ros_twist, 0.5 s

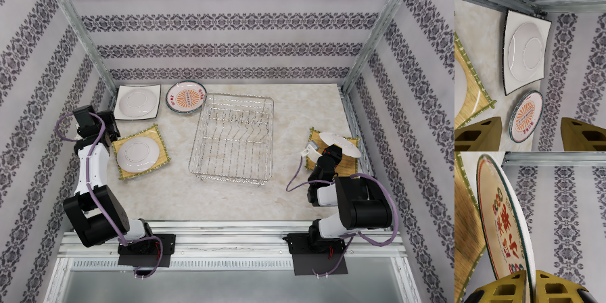R 324 -404 129, 80 -59 -11, 10 -5 99, 4. L 397 437 211, 80 15 -58, 57 10 81, 42. Camera -159 6 956, 50 1 -87, 0 -100 -1

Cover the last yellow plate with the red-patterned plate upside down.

right_twist: {linear: {x: -0.003, y: 0.004, z: -0.005}, angular: {x: 0.07, y: 0.08, z: -0.01}}
right_gripper: {position: 0.019}
left_twist: {linear: {x: 0.000, y: 0.000, z: 0.000}, angular: {x: 0.00, y: 0.00, z: 0.00}}
left_gripper: {position: 0.042}
